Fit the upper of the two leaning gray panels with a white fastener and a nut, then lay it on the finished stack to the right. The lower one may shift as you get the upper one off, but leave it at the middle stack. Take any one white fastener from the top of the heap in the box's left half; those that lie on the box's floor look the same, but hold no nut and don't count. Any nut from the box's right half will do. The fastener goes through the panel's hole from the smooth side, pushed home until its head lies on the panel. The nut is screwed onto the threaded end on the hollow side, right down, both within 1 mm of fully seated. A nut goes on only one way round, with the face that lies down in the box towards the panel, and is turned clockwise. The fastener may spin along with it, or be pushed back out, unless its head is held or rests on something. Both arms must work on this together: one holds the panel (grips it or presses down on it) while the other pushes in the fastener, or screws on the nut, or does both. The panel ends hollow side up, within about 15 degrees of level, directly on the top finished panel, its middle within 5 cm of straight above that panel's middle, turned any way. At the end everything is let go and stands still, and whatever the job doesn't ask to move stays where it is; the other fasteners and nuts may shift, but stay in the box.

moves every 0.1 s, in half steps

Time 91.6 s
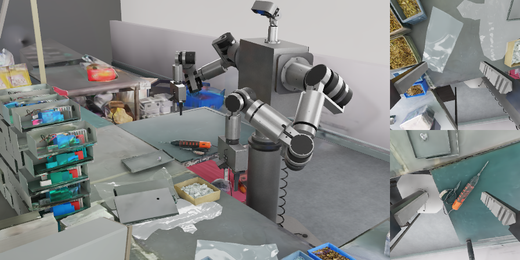C520 R475668791500600501464500593078e491624843 L529667576500600501465499594077e581622553

R500500500500500500460 L500500500500500500475
R501498498500500500460 L504502499500500500475
R503500499500500500468 L504502499500500500493
R503500499500498500482
R500500500500498500495
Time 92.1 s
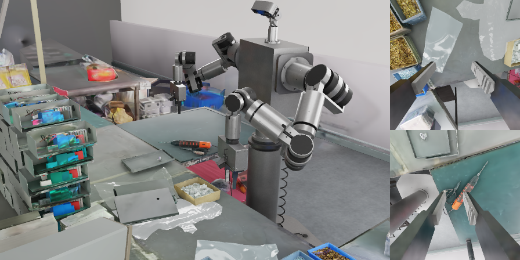C520 R475668791500600501464499593025e491624843 L529667576499600501466499594053e581622554

hold
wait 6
L495504502e497502503
L481514506501494503500e492508510
L462526512500488506500e487516517
L444540518499484508500e482522525
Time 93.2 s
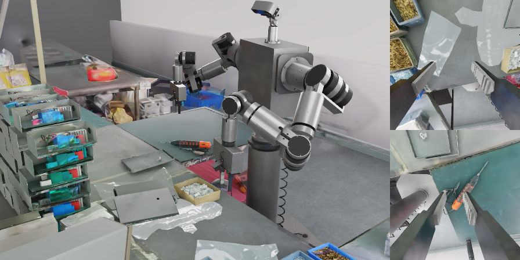C520 R475668791500600501464499593024e491624843 L523671578496600501460498591053e579625556

L432550522500480513500e479530535
L421558524499478515500e478536543
L412566530496478516500e473536550
L409568535493480519500e473538556
L407570538492482523500e475540563
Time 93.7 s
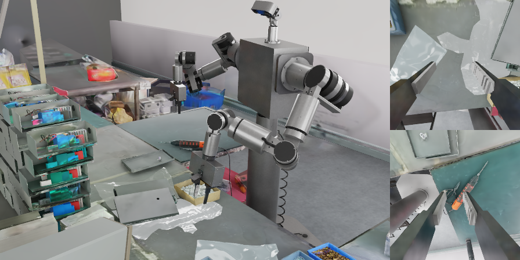C520 R475668791500600501464499593024e491624843 L500688585480598495442493581053e572634570

L409568545491484524500e477538568
L411560552489490524500e477536575
L413552564489496526500e477532579
L415542575490500528500e481528580
L422532584490506528500e484524579
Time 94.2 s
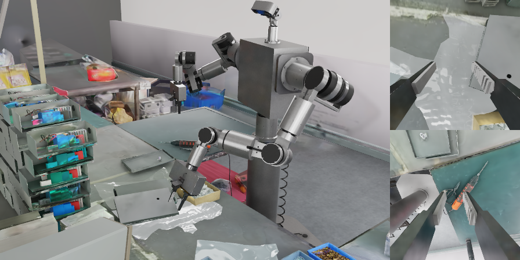C520 R475668791500600501464499593024e491624843 L476702602457589483439486578053e567642590

L429520595490512526500e486518578
L436512600491514524500e488512574
L444504605493516525500e490508569
L456496603494518521500e495506560
L466492594496518518500e496502552
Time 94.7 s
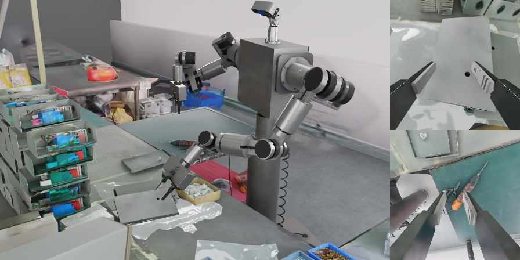C520 R475668791500600501464499593024e491624843 L460704628436576485455479587053e564645608

L475492580499516515500e498502542
L482494560500512511500e500500530
L491496535500506506500e498498518
L497498514e497498508
hold
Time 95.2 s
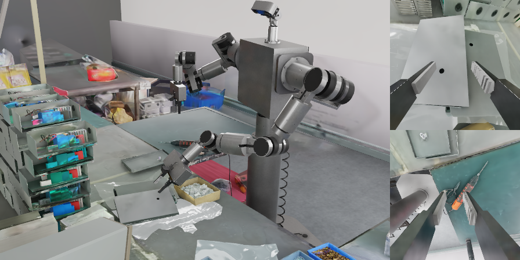C520 R475668791500600501464499593024e491624843 L457703639430571489463477590053e564645614

hold
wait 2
L497508501e498498506
L496524505e497496514
L495526507e496496516
L499512504e497498508
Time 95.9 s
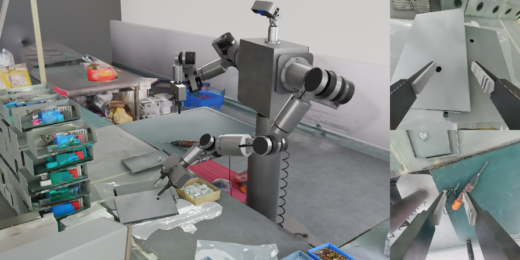C520 R475668791500600501464499593024e491624843 L457707641430571489463477590052e563645616

hold
hold
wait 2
L496508501e495494507
L489522507e487486517
L488524509e484484520
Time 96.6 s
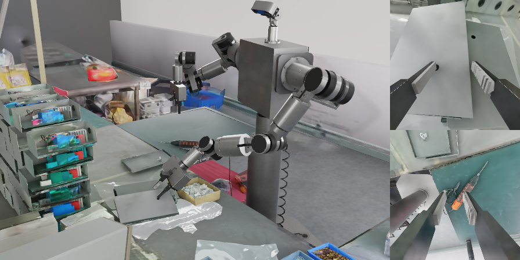C520 R475668791500600501464499593024e491624843 L456710641431571489463477590052e563644618

L494512504e492492510
hold
hold
hold
hold
L500500500500500500482
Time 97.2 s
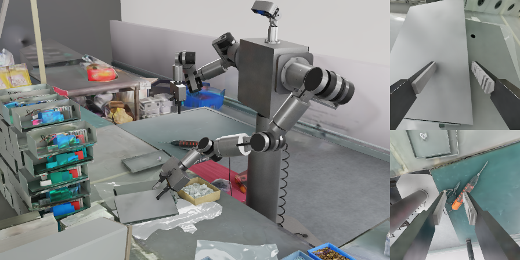C520 R475668791500600501464499593024e491624843 L455711642430571489463478590050e562643619

L500500500500500500482
L500500500500500500489
L500500500500500500489
L500500500500500500489
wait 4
L501494498e501502496
L502478494e506508489
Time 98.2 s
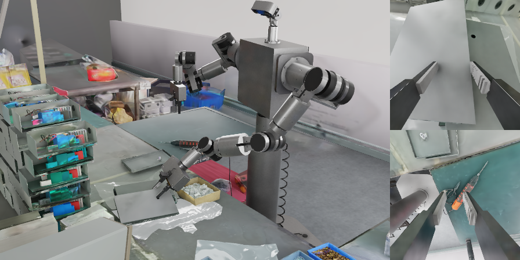C520 R475668791500600501464499593024e491624843 L455710642431571490463477590047e562643618

L508462490e513514481
L514456486e517516476
L516464487e515514478
L512478491e509508486
L506492496e504504495
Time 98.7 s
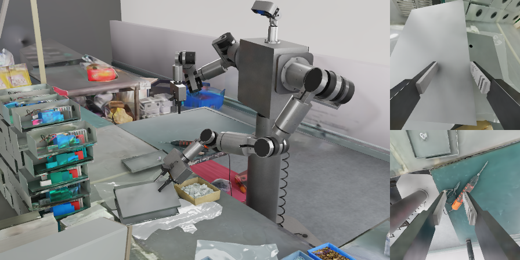C520 R475668791500600501464499593024e491624843 L458701639431571489462477590047e565646613

hold
hold
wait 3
L498492495498504506490e506506489
L491472488494512521490e525518462
L497450490491522537490e546530434
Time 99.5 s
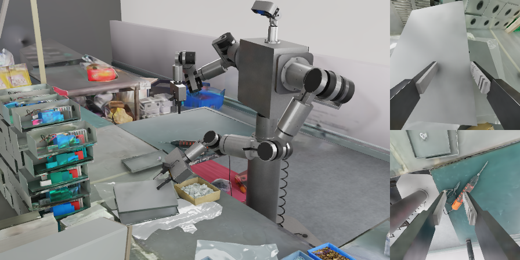C520 R475668791500600501464499593024e491624843 L457696637422562492471475593047e569649608

L520438509491534543490e563532415
L548440532492540540490e568526412
L563456542493538530490e562516425
L550476531496526516490e541508453
L521492512498510506490e515502482
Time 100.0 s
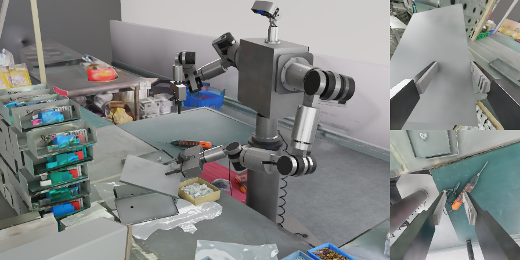C520 R475668791500600501464499593024e491624843 L468685645409539515506477597047e583654590

hold
hold
hold
hold
L505500517511500500490e507506509
L519496564537502497490e527524537
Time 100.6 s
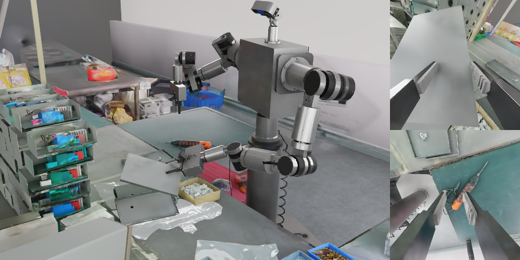C520 R475668791500600501464499593024e491624843 L469684649409538519507469595047e585655593

L538486612566502494490e555542571
L551474629586500493490e577546598
L556464621595496490490e593540613
L556462593594492488490e596524616
L549468563581492487490e591510608
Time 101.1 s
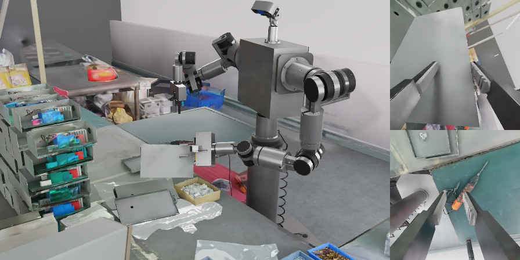C520 R475668791500600501464499593024e491624843 L482675678410519540499409541047e605664617

L540478536562492488490e571498586
L525490518537494492490e543494552
L511498506511498498490e516498521
hold
hold
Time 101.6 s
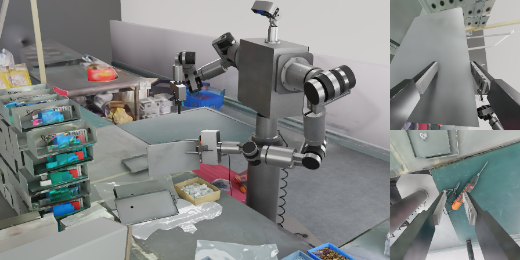C520 R475668791500600501464499593024e491624843 L487673682410514541493402519047e614664628

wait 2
R501500496498500499500e500500500 Le495502492
R502504488496500499500e501502498 Le495502492
R503510475492502497500e501504496
R505514463489502496500e501504496
R506516453487500495500e500506494
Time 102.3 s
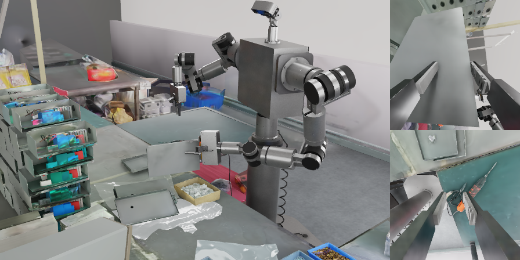C520 R476670784502600494464507593024e491625843 L487674681410514540493402518047e614664628

R506520443483500494500e501508492
R508522433479502494500e503510492
R510522425477504494500e503512491
R511522419477504494500e504512489
R510522414475504493500e502514488
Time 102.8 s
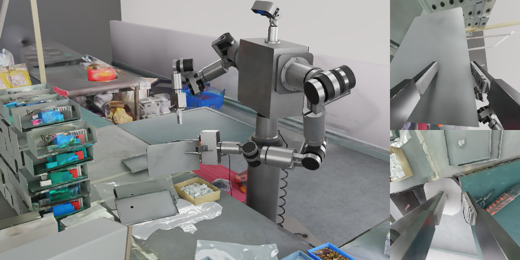C520 R478676764508596473467528590024e492628840 L487673681410514540493402518047e614664628

R510520408471506492500e506516489
R511516406469508491500e507516488
R510514403469508491500e507516486
R508512403469508491500e506518483
R506508402467510492500e508518484
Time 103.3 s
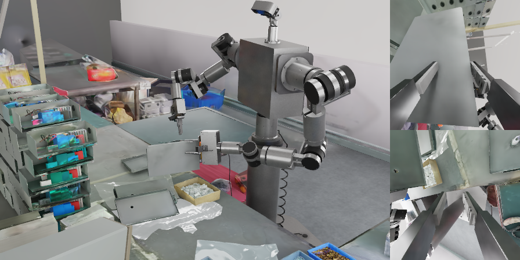C520 R480680737512583445477556580024e494632837 L487673681410514540493402518047e614664628

R505504406467512492500e509518486
R503502410469512493500e510518484
R500500413469512493500e511520483
R498496418466514494500e512520485
R495494426468516495500e513520488
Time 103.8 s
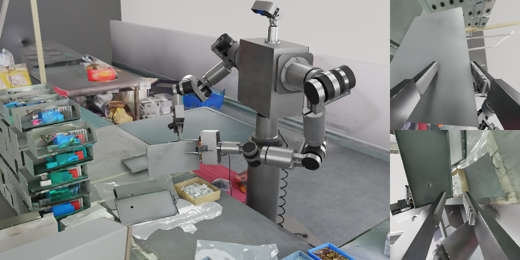C520 R480680713508560421490580560024e497638833 L487673681410514540493402518047e614664628

R492492433470514495500e514520484
R493488438468514495500e514518484
R492488446470516495500e514518486
R489486454471516498500e514518486
R491486461473514499500e514516486
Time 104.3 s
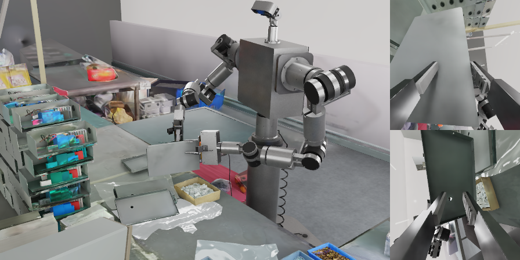C520 R477677698497535406500594535024e500643829 L487673681410514540493402518047e614664628

R491486467474514497500e516516487
R490486475475514497500e516516487
R492486480477514498500e515514488
R495486485477514500500e514512490
R495486490479512499500e514512490
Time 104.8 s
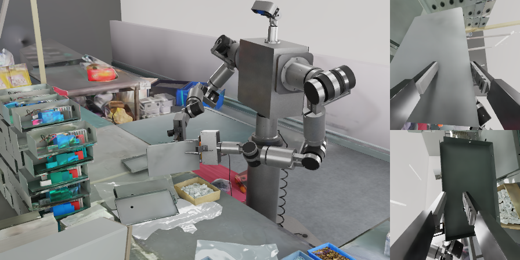C520 R475673693484513402505599512024e504646825 L487673681410514540493402518047e614664628

R496486494482510502500e514512492
R497488497485510501500e512510491
R498490499487508500500e509508493
R497492501489506500500e507506494
R498492499491506501500e507506494
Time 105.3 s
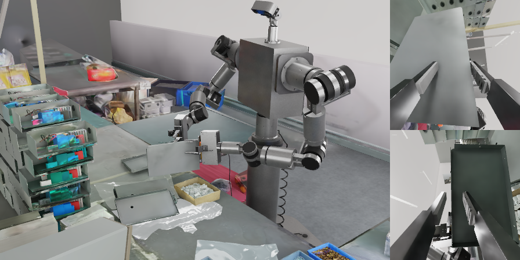C520 R474670692476500403504600499024e507649824 L487673681410514540493402518047e614664628

R500494500494504500500e506504496
Re503502499
Re501500498
hold
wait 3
R499496474497498501500e488498474 Le495502490
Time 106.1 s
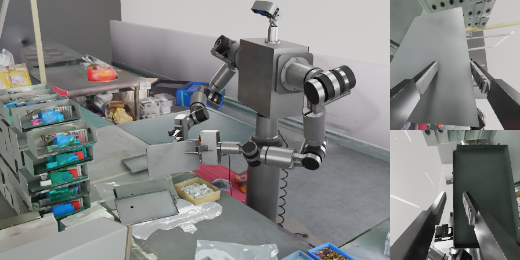C520 R474670691476498403504600497024e507649822 L487673681410514540493402518047e614664628

R498488425497492501500e472494430 Le495502490
R497480416497492501500e471492423
R500486460e486494463
R501496492
hold
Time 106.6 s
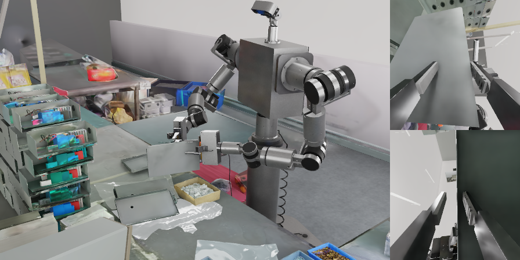C520 R474667679480496402504600496024e503648811 L487674681410514540493402518047e613664626

hold
hold
hold
R500500500500500500475 Le493502489
R499500502500500500475 Le493502489
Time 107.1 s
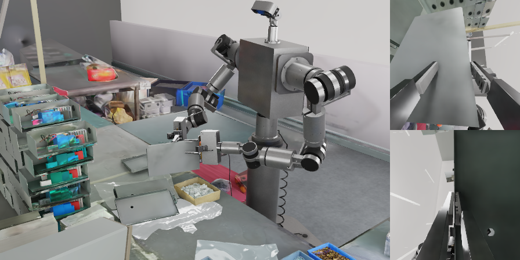C520 R474668679480497402504600496002e503648811 L487673681410514540493402518047e613664625

hold
hold
hold
hold
hold
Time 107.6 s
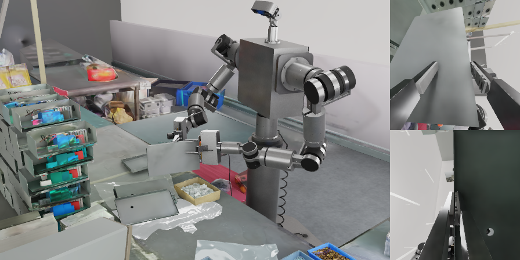C520 R474668679480497402504600496002e503648812 L487673681410514541493402518047e613665625

hold
hold
hold
L500500500501500498514e493502489
Le493502489
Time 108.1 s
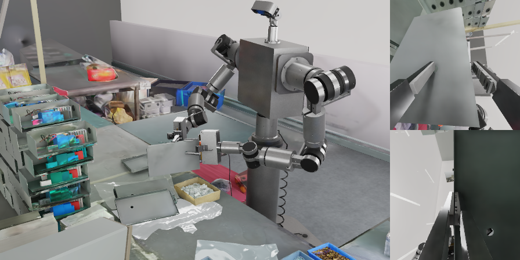C520 R474668679480497402505600496002e503648812 L486673681410514541493402518058e612665624

L500500500500500500494
L500500500500500500490
hold
hold
hold
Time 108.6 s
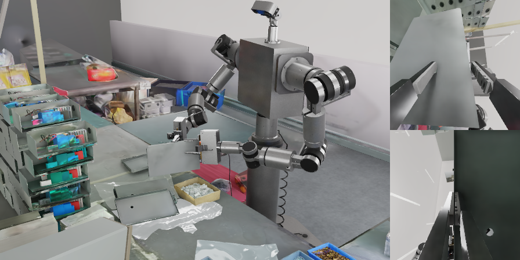C520 R474668679480497402504600496002e503648812 L486673681410514540493402519051e612665623

hold
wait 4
L508500484e507502481
L525498454e519506443
L527498448e521504435
L513500477e509502469
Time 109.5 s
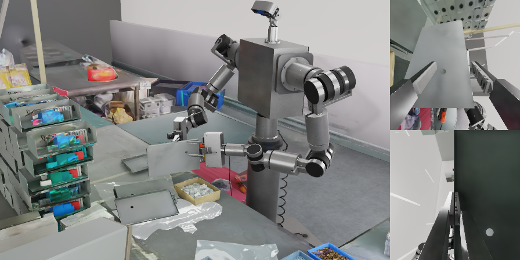C520 R474668679480497402504600496002e503648812 L491673673410514540493402519051e615665615

L503500497
hold
hold
hold
L500500500500500500472
L500500500500500500472
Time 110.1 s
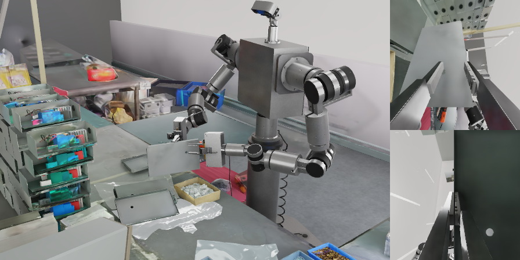C520 R474668679480497402504600496002e503648812 L491673673410514540493402519028e615665614

L500500500500500500492
hold
hold
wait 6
L499500497e498500499
L494500493497500501500e496500499
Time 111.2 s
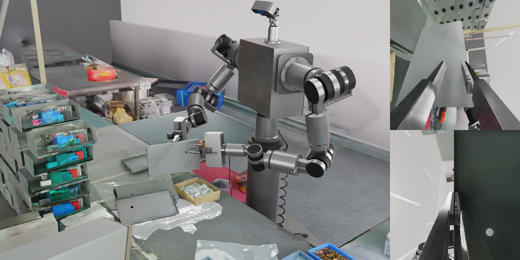C520 R474668679480497402504600496002e503648812 L491672673410514541493402519023e615665614

L489502490493498502500e492500499
L485504484491496501500e490500498
L482504480487494500500e486500497
L477506477485494501500e482500498
L474508471483494500500e480498497
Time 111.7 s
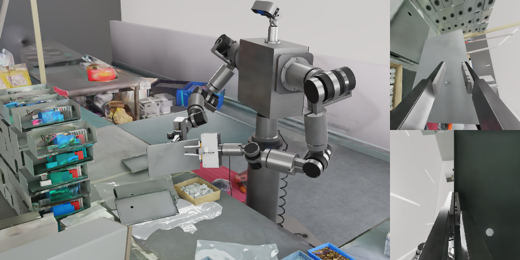C520 R474668679480497402504600496002e503648812 L486674668408518535493405531023e612665613

L474510471479494499500e478498496
L472516471478494496500e474498495
L473518469476494496500e472496494
L475522470474496495500e472496494
L477526470471498492500e470496495
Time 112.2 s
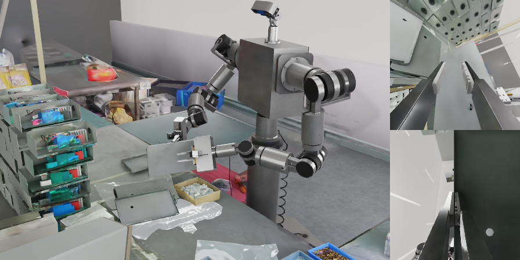C520 R474668679480497402504600496002e503648812 L479679659407529524488416553023e605664612

L480528473470502489500e468494495
L483532477469504486500e468494495
L488534481467506486500e466492494
L493536485467510486500e466492494
L497538486468514484500e468492495
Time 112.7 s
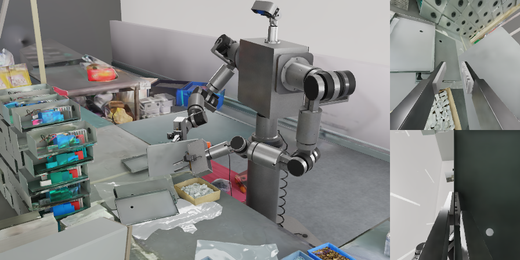C520 R474668679480497402504600496002e503648812 L475688654414547518483440578023e596663610

L502538490466516481500e466490494
L508538495467520479500e466488494
L513536498467524479500e468488495
L516534502471526481500e468488495
L522534504471528481500e470488493
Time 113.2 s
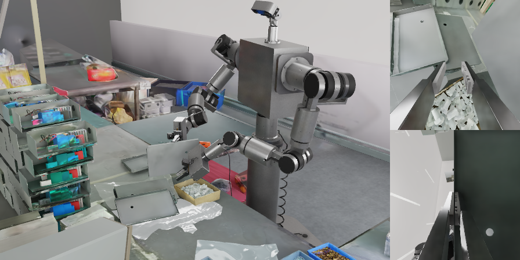C520 R474668679480497402504600496002e503648812 L479699653429568517495471595023e587660609

L526530505473530481500e470486495
L528526506475532480500e472486496
L531522507477532481500e472486496
L531518509478532484500e476488496
L531516509482532485500e478488496
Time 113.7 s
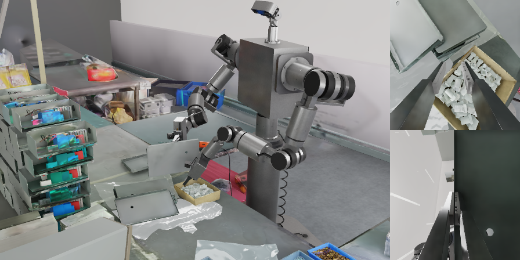C520 R474668679480497402504600496002e503648812 L487706655448583519523492597023e580656608

L531512507486530486500e481488495
L528508504488528487500e482490498
L526508505489526490500e484490498
L521504506491520490500e485492499
L518504502492516493500e487492500
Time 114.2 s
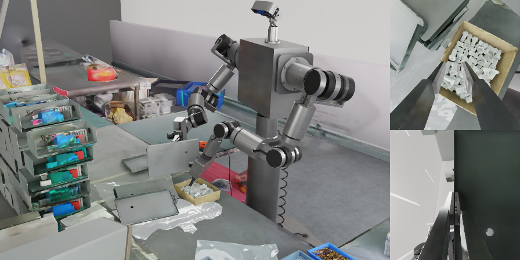C520 R474668679480497402504600496002e503648812 L494708657462590520545499589023e576654607

L512502502495512496500e494496498
L508500503499508497500e496498499
Le498500499
hold
hold
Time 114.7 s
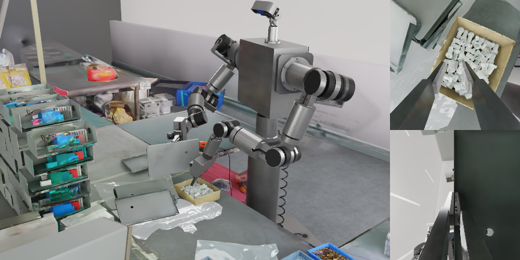C520 R474668679480497402504600496002e503648812 L496708658464591521550500587023e575653607

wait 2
L494514498e500500500
L488542491e500500500
L488544491e500500500
L495520496e498500499
hold
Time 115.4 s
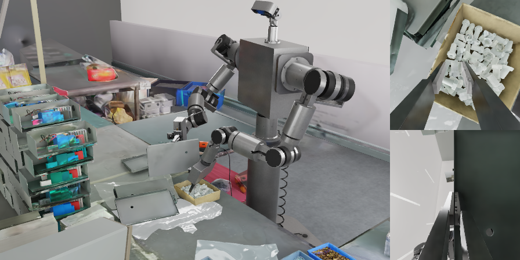C520 R474668679480497402504600496002e503648812 L494715656464591521550500586023e575653607

hold
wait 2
L508504495e508504496
L528514487e524512486
L533516486e528514482
L515508493e512506491
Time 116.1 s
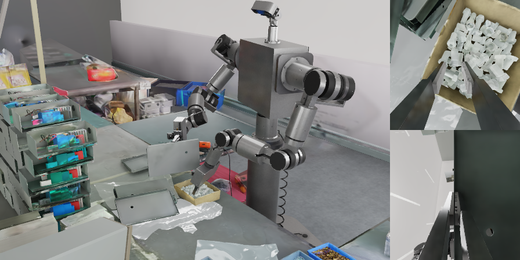C520 R474668679480497402504600496002e503648812 L498717654464591521550500587023e579655604

hold
hold
hold
hold
L500502500e499500502
L499504502e499500502
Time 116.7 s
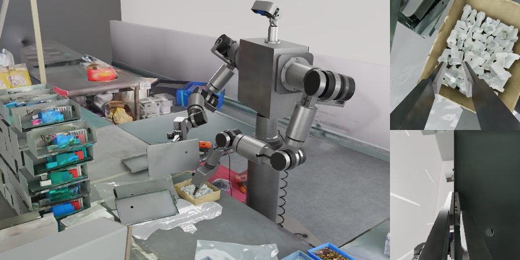C520 R474668679480497402504600496002e503648812 L498717654464591521550500587023e579655604

Le497500501
Le497500501
hold
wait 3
L500500500500500500476
L500500500500500500476
